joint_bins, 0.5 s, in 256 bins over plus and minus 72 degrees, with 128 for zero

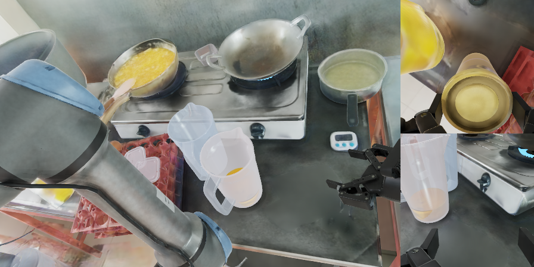R joints -44 -111 -156 63 103 -7, 363 -35 158, 46 79 -41, 87 -50 0, 88. L joints -25 -105 -96 -69 95 25, 341 777 171, -8 2 -100, 63 -77 -7, 75. Camera -2 0 778, 55 39 -74, 23 -92 -31

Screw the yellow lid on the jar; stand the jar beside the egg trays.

128 128 128 128 128 128 254 128 125 124 135 128 128 183
